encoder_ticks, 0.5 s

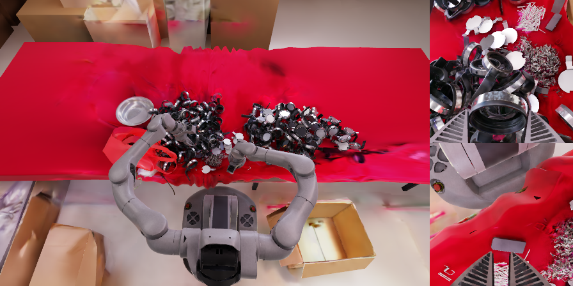R joints 8 -35 -114 -98 -11 -3 61, 547 -79 52, 21 2 -98, 40 91 10, 19. L joints 5 54 80 -84 -15 22 -64, 658 184 175, 27 -37 -89, -96 1 -30, 72. Camera -147 3 1425, 53 3 -85, 5 -100 0
2143,1650,750,929,1918,2019,2746,19,2107,2658,2955,1089,1878,2293,1319,72

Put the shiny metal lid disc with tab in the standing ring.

2134,1724,762,943,2026,1815,2758,21,2041,2644,2967,1161,1870,2254,1265,63
